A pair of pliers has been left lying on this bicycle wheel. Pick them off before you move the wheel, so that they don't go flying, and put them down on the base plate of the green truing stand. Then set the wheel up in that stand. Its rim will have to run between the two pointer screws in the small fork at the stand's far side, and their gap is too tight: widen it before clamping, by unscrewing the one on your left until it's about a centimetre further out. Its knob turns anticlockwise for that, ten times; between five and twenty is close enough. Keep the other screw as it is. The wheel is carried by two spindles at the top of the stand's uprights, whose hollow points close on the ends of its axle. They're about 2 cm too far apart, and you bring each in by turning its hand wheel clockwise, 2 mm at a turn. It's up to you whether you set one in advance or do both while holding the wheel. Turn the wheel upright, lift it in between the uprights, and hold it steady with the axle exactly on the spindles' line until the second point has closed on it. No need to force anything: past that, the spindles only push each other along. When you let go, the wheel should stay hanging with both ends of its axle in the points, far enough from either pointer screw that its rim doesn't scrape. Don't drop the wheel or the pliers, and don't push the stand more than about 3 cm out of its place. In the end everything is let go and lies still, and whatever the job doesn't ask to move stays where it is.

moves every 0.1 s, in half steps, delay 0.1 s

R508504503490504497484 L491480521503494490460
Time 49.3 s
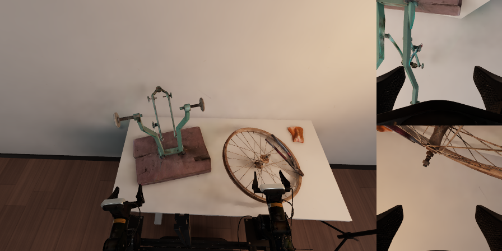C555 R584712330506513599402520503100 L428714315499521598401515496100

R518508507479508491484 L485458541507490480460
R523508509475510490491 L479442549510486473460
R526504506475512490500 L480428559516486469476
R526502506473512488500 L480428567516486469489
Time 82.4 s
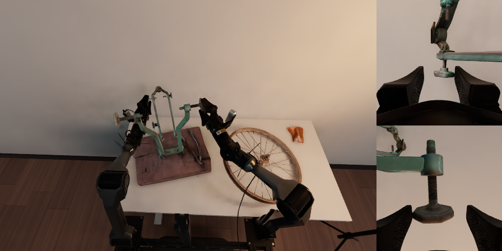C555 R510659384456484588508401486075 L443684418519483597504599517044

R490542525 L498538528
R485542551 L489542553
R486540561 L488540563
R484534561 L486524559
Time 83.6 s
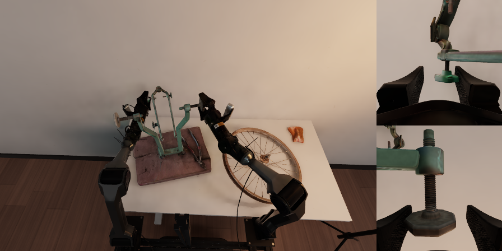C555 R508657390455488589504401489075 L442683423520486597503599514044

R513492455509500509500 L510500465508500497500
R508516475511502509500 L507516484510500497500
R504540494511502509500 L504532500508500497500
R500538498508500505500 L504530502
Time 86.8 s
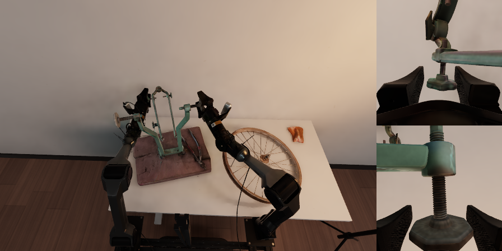C555 R506658396455483588508402485075 L441683430520481596504598518044

R502496496 L500506502
R502496496 L500506502
R502496498 L500504502
hold
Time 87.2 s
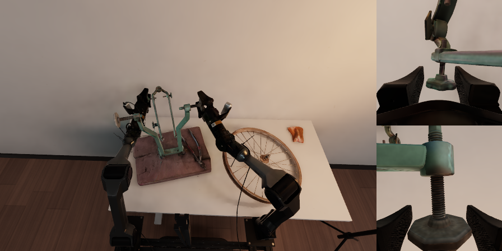C555 R506658396455482588508402485075 L441683430520482596504598518044

hold
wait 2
R500488496 L502494498
R500478496 L502486498
R506466472 L508476471
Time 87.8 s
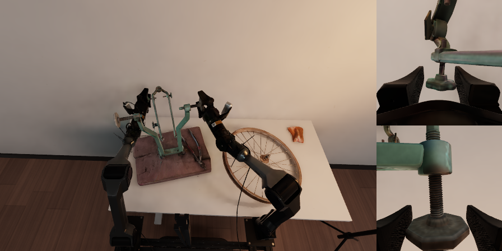C555 R507657395456483588508402485075 L441684430520483597504599517044

R513456447 L513464447
R512458437 L514464435
R514462435 L516476439
R516464437509502507500 L516478441508500497500
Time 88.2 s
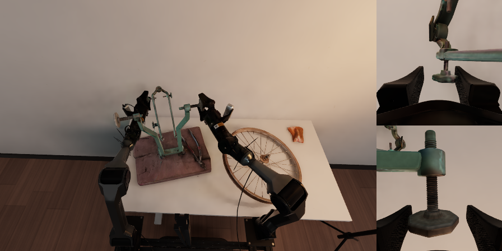C555 R508657389455489588505401490075 L442683423520488597502599512044

R513488457511502509500 L512498463510500497500
R509518481513502509500 L507518484512500497500
R506542500511502507500 L502536498510500497500
R500538504508500503500 L502534502506500498500
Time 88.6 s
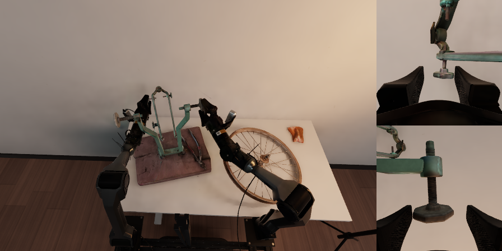C555 R510659384456483588509401486075 L443685419520483597503599516044

R488542531 L496540526
R484544557 L489538551
R484544567 L486534561
R484536565 L486532559
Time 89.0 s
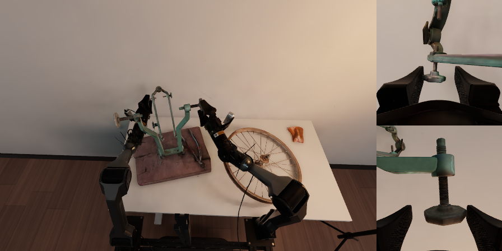C555 R508661389456478587511402481075 L442687425520479596505598520044

R484532561494500496500 L487528553494500500500
R489490539490500495500 L492492529492500501500
R493448514489498493500 L496458506490500501500
R502440476492498495500 L504456474490498501500
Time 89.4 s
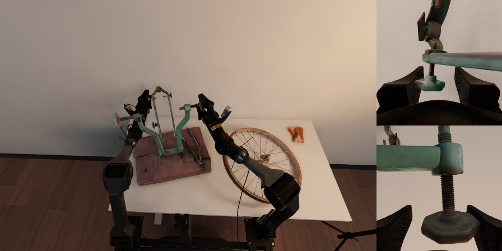C555 R506660395456480587510402482075 L441686430520480596505598519044

R513438447 L510450445
R516454439 L512460435
R516462437 L514476437
R518462437510502505500 L514478441508500499500
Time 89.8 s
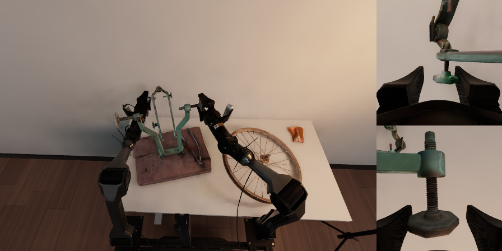C555 R507658389454490588505401491075 L442683423519488597503599511044

R513488459513502507500 L510498463512500499500
R511514483513502509500 L505516484512502497500
R506542502511502507500 L502536498512502497500
R500538504508500503500 L502532502508500497500
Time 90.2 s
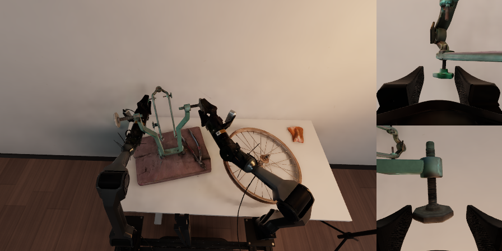C555 R509658384455485588508401487075 L443684419520485597503599515044

R490544531 L494538526
R484546557 L485538551
R484544567 L484536561
R484534565 L486532559
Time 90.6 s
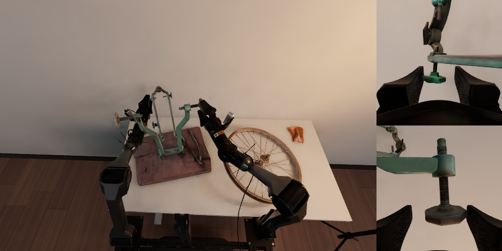C555 R508661389456478587511402481075 L442687425520479596505598521044

R484530563494500496500 L485526553492500501500
R489490539490500495500 L490494531490500501500
R493450514490500495500 L495462508488500501500
R502442476492500495500 L504458472490500501500
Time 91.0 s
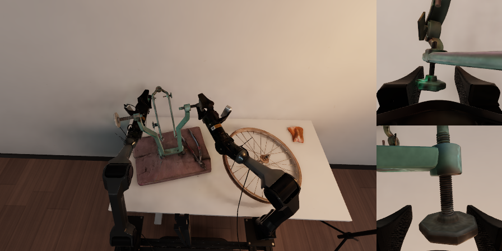C555 R506659395456480587510402482075 L441686430520480596505598519044

R513440447 L510452443
R514454437 L514460435
R514462437 L512476439
R516466437508500505500 L514480443508500499500
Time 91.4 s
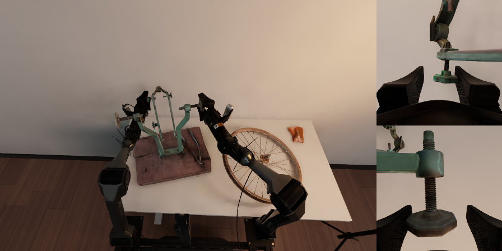C555 R507657390455488589505401490075 L442683424520487597503599512044

R513490457511500507500 L509496461512500499500
R509514481513502509500 L505516484512500497500
R504540500513502507500 L502536498510500497500
R500538504508500503500 L502534502506500498500
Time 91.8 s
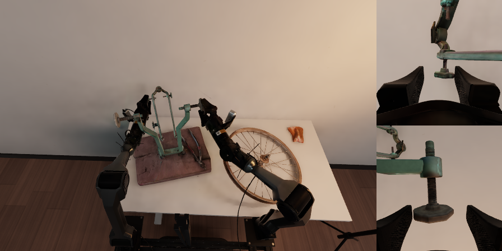C555 R510658384456483588509401486075 L443684419520483597504599516044

R488546531 L496540526
R482546555 L489538551
R484544567 L486534561
R484534565 L486530559
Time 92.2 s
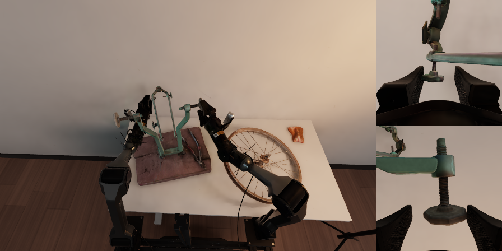C555 R508661389456479587511402482075 L442687425520479596505598520044

R484528561494500496500 L485526553494500500500
R488486537492500495500 L490494531490498501500
R493448514492498495500 L496460506490498501500
R502440476494498494500 L504456472492498501500
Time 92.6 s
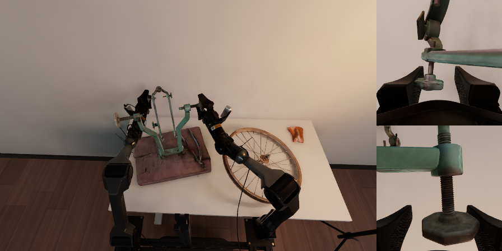C555 R506660395456480588510402483075 L441686430520480596505598519044

R513440447 L510448443
R516452439 L514458435
R516460437 L516476439
R518464439508502505500 L516478441508500499500
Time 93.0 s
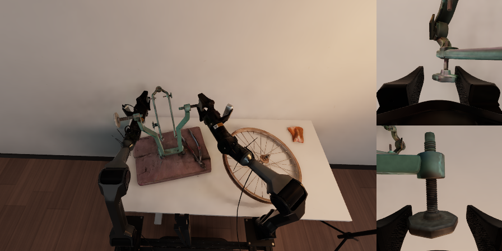C555 R507657389454489588505401490075 L441684423519488597503599512044

R515490461511502509500 L511498461510502497500
R511516483513504509500 L507518484512502497500
R506542502511502507500 L504536498510502497500
R500538504508500503500 L502534502506500500500
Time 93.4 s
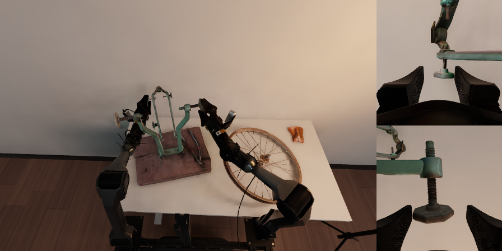C555 R509658384456483588509401486075 L443684419520483597504599516044

R488544531 L494540528
R484546555 L487538551
R484544565 L484536561
R484534565 L484532559
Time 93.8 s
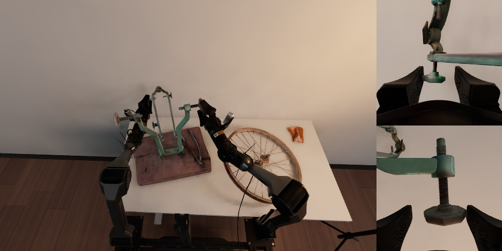C555 R508661388456479587511402482075 L443687423520480596504598520044

R484530563494500496500 L483526553494500500500
R489490539490500495500 L490494531490500501500
R493448513490500495500 L494460506490498501500
R502440476492500495500 L504456472492498501500
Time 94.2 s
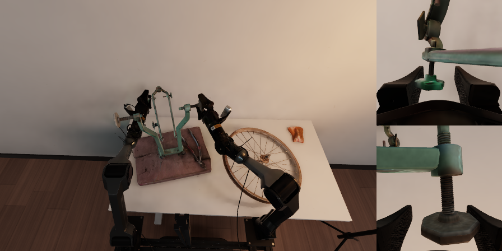C555 R506660395456480588510402482075 L441686430520480596504598519044

R513440447 L510450443
R512454437 L512460435
R514460435 L516476439
R516462437510500505500 L516478443508500497500
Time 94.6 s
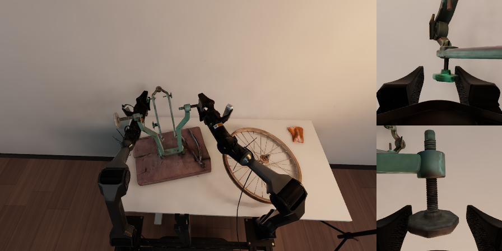C555 R507657390455489589505401490075 L441683424519487597503599513044

R513488459513500507500 L512498463510500497500
R509518483513502507500 L507518484510500497500
R504542500511502507500 L504536498510502497500
R500538504508500503500 L504534502506502498500
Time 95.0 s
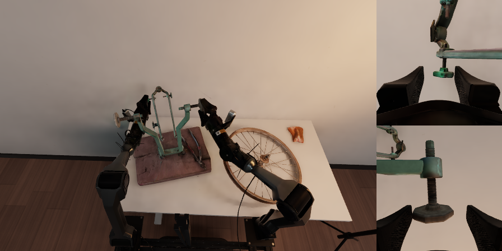C555 R509658384456485588508401487075 L442684419519484597503599515044

R488544531 L496540526
R482544555 L487538551
R482544565 L486536561
R484534565 L486532557
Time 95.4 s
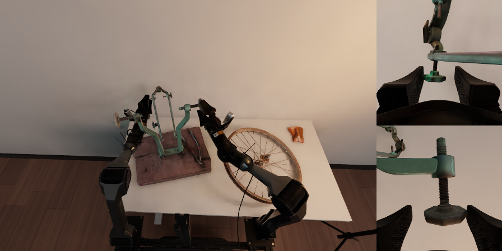C555 R508661388456479587510402482075 L442687423520480596505598520044

R484532561494500496500 L485528553494498500500
R489490539490500495500 L492492531490498501500
R493448514490498495500 L495460508490498503500
R502440476492498495500 L504458474490498501500
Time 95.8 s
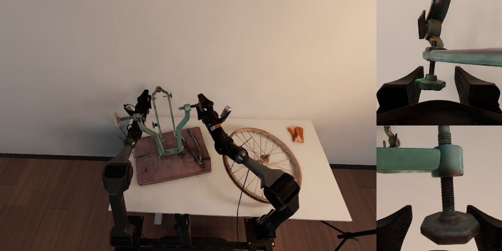C555 R506660395456480588510402482075 L441686430520480596505598519044

R513440447 L510452443
R516454439 L512460435
R516462437 L514476439
R518462437510502505500 L514480443508500499500
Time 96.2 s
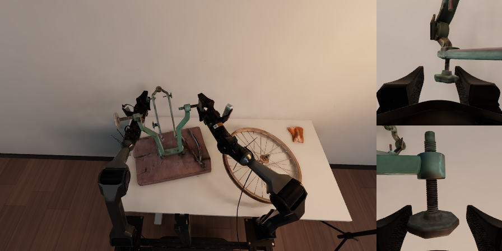C555 R507658389455490588505401491075 L441684423519488597503599512044

R513488459513502507500 L509498461512502499500
R511514483513502509500 L507516482512502497500
R506540502511502509500 L502534498512502497500
R500538504508500503500 L500532502506500498500
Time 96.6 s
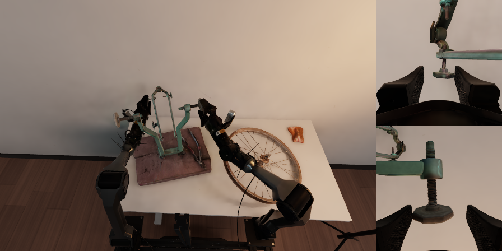C555 R509658384456484588509401486075 L443685419520483597504599516044

R490544531 L494540526
R484546557 L485538551
R484544567 L484536561
R484534565 L484530559
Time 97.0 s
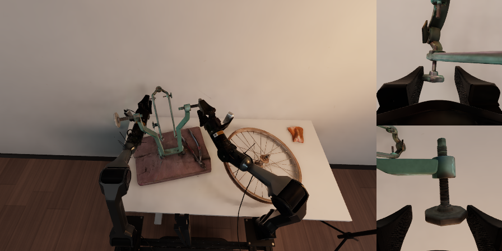C555 R507661389456478587511402481075 L442687424520479596505598520044

R484530561494500496500 L485528553494500500500
R487534547490500495500 L488532537490498501500
R492506525490500495500 L493506516490498501500
R494474506490498495500 L498480500490498501500
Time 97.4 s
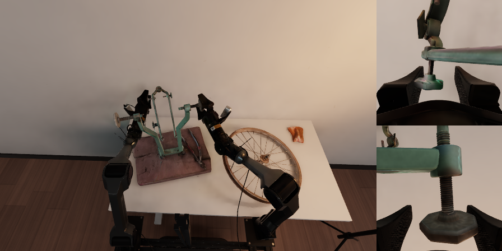C555 R506660395456478587511402481075 L441686430520479596505598521044

R496478502492498495500 L498482498492500501500
R498482500 L500484496
R500492500 L500488498
L498494498
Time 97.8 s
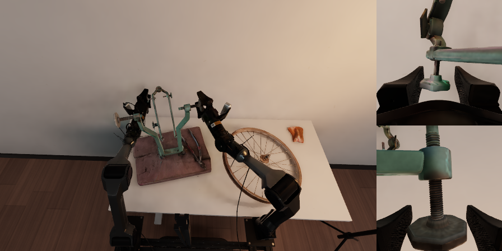C555 R505657395455482588509402485075 L441685430520483596505598517044

L498494498
L498494498
L498494498
L500496498
hold
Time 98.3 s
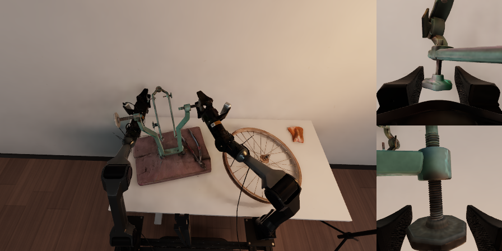C555 R505657395455483588509402485075 L440684430520483596505598517044

hold
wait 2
R502490500 L502492498
R504478498 L502484498
R508466473 L508476471
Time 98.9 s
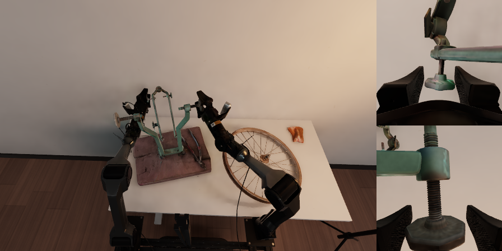C555 R505657395455483588509402485075 L440683430520482596505598517044

R515458447 L513470449
R518454435 L514472439
R520462435506502504500 L516478441
R520466435510502505500 L516478443508500497500
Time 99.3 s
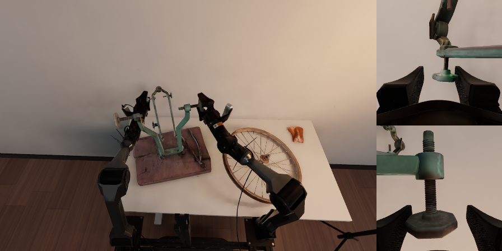C555 R507657389454490588505401491075 L441683422519488597503599512044

R515490455513502507500 L512498465510500497500
R511514477513502509500 L507518486512500497500
R506538496513502509500 L506536502512500497500
R500536500508500505500 L504534504508502497500
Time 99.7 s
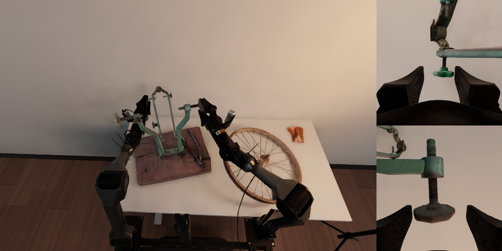C555 R509659384456484588508401486075 L442684418519483597503599516044

R488540525 L498542530
R481544549 L493542553
R482542561 L490538563
R482534561 L490532561
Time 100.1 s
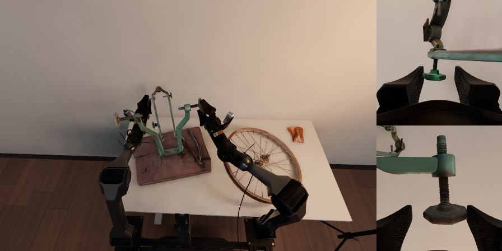C555 R508661389457479588511402482075 L441687424520479596505598521044

R482528557494498496500 L490528557492500501500
R486488533492498495500 L494494532490500503500
R491448509491498493500 L499462510488500503500
R500442472492498495500 L506458474492500501500
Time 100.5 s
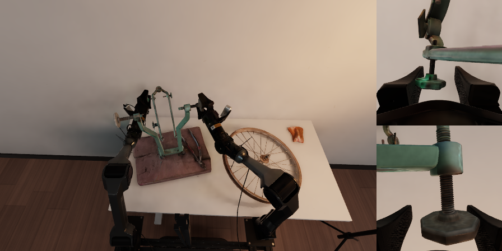C555 R506659395456480588510402482075 L440686430520480596505598519044

R510440441 L512452445
R514452433 L514464437
R513460431 L512476441
R514464433508500505500 L514480445508500497500
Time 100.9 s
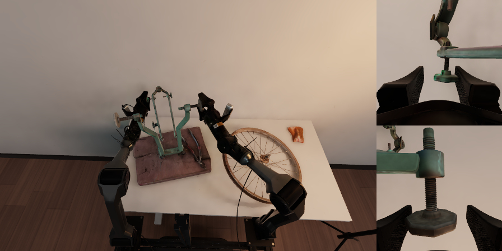C555 R507657389455489589505401490075 L441684422519488597503599512044

R511492455511500507500 L510496465510500497500
R507516478513502507500 L507516486512500497500
R504540496513502509500 L504538502510500497500
R498536498508500505500 L504536504508500497500
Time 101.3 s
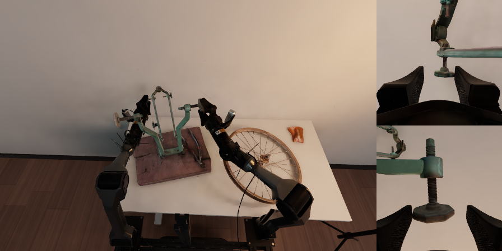C555 R509658385457484589508401486075 L442684418519483597503599516044

R488544525 L498542530
R481544549 L492542555
R480542559 L488536563
R482536559 L490532561
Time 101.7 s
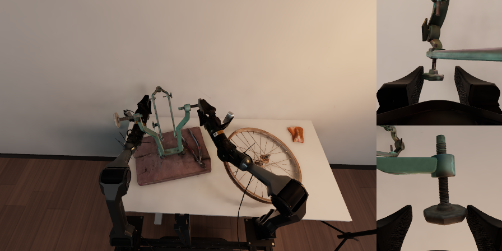C555 R508661388457480588511402482075 L442687423519480596504598520044

R482532557494498494500 L488528555492502501500
R486490533492498495500 L492496533488500501500
R491446509492498495500 L497462510488500501500
R500440472494498494500 L506456474492500501500
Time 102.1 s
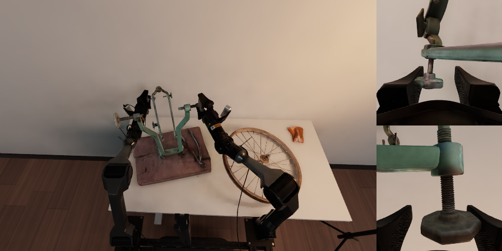C555 R506659395456480588510402482075 L440686430520481596504598519044

R510440443 L512450445
R512452433 L514462437
R511462431 L516478441
R513464431509500507500 L516478445508500497500
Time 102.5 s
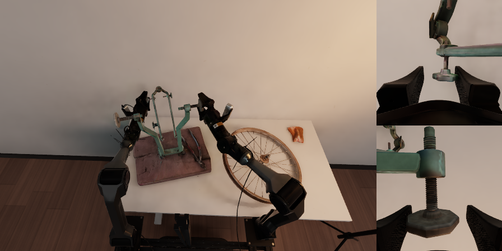C555 R507657391455488589505401489075 L441683423519487597503599512044

R511488453511500509500 L512500465510500497500
R509518477511502509500 L507518486512502497500
R504540496511502507500 L504536502512502497500
R498538498508500503500 L504534504508502497500
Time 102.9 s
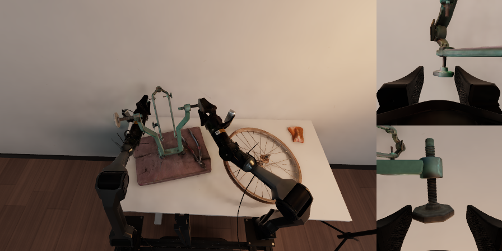C555 R509659385457484589509401486075 L442684418520483597503599516044

R488542525 L496542530
R481544549 L488542555
R480542559 L484538563
R482534559 L486532561
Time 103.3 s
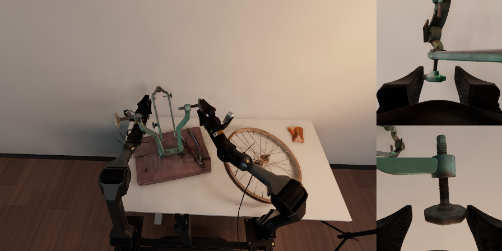C555 R508661388457479588510402482075 L442687423520479596504598520044

R482530557494498496500 L488528557492500501500
R486490535492498495500 L492494533490500501500
R491448509490498495500 L497462510488498501500
R500442472492498495500 L504458474492498501500
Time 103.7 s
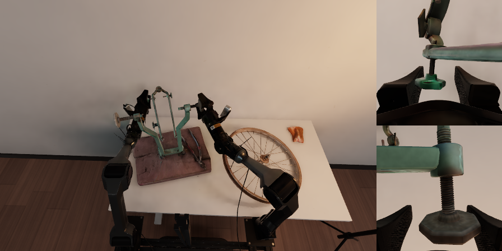C555 R506659396457479588510402482075 L440686430520480596504598519044

R510440441 L511454447
R511452431 L514464437
R512462433 L516476441
R514464433508500505500 L516480445506500498500
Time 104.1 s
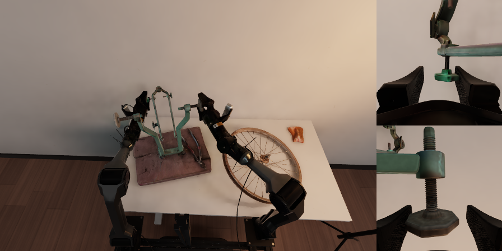C555 R507657391456489589505401490075 L440683423519487597502599513044

R511488453513500507500 L512498465510502497500
R508514475513500509500 L509516485512502497500
R504540494511500509500 L504536500512502497500
R500536498508500505500 L504534504508502497500
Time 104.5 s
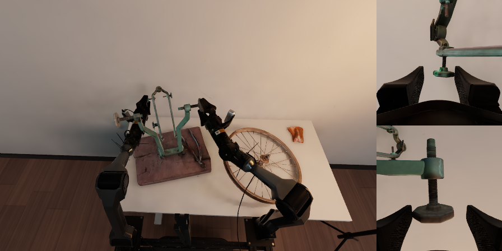C555 R508658385456485588507401487075 L442684418519485597503599515044

R488540525 L496540530
R481542551 L490542555
R482542561 L486536563
R482532559 L486530559
